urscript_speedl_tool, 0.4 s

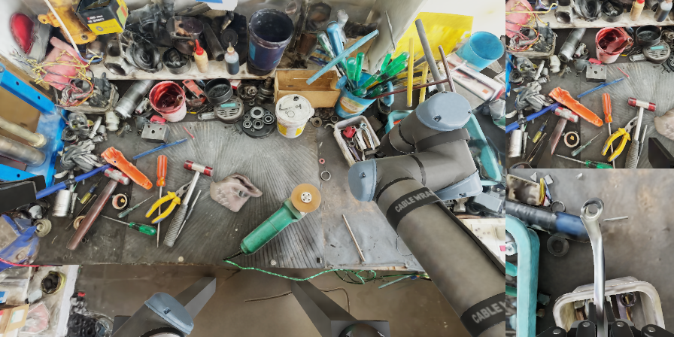R 371 708 238, 8 100 4, -99 8 -12, 10. L -371 367 88, 2 87 49, 100 -1 -2, 88. Camera 795, -1 96 28, 100 1 0

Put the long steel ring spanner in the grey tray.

speedl(in_tool([-0.023, 0.005, 0.030, -0.03, 0.15, 0.02]), a=5) # right
rq_move(255) # right
speedl(in_tool([0.000, 0.000, 0.000, 0.00, 0.00, 0.00]), a=5) # left
rq_move(0) # left
